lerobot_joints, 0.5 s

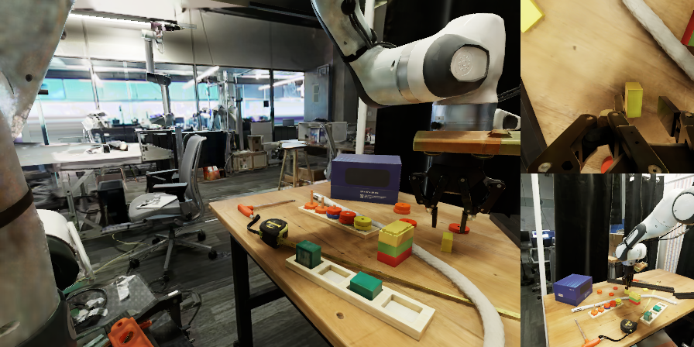R joints -6 28 -13 -104 8 132 -34, 617 -196 55, -2 -1 -100, -20 98 0, 35. Camera 61 -307 261, 64 74 -21, 75 -66 -3
{"j1.pos": -5.7, "j2.pos": 28.4, "j3.pos": -12.9, "j4.pos": -104.1, "j5.pos": 7.8, "j6.pos": 132.1, "j7.pos": -34.0, "grip.pos": 42}

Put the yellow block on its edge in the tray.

{"j1.pos": -6.2, "j2.pos": 29.7, "j3.pos": -12.5, "j4.pos": -103.5, "j5.pos": 9.1, "j6.pos": 133.2, "j7.pos": -35.3, "grip.pos": 42}
